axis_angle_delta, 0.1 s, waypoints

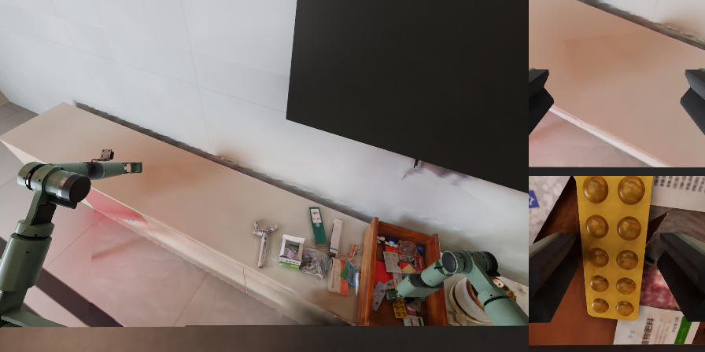R 357 -495 39, -1 0 -100, -3 -100 0, 50. L 670 439 391, 72 -2 -69, 0 -100 2, 75. Base. Camera 103 0 1000, 66 -1 -75, -1 -100 1

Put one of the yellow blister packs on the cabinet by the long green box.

right position: 0.0 0.1 -0.3; rotation: 0.61 0.27 0.75 0.6; gripper: 5.2
left position: 0.0 0.0 -0.1; rotation: -0.33 -0.85 -0.42 0.5
base: 0.0 0.0 0.0
